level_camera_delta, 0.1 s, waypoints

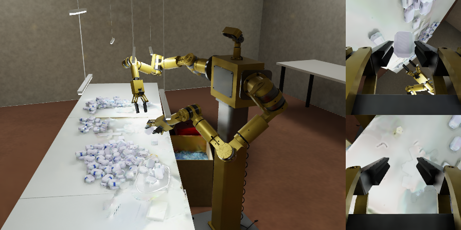R -219 737 2087, 18 90 -40, -74 -14 -65, 56. L -133 721 1722, -50 50 71, -76 -64 -8, 42. Camera 851, 0 34 94, 100 0 0

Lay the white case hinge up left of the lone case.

R508480480470489494502 L509478501533505501458
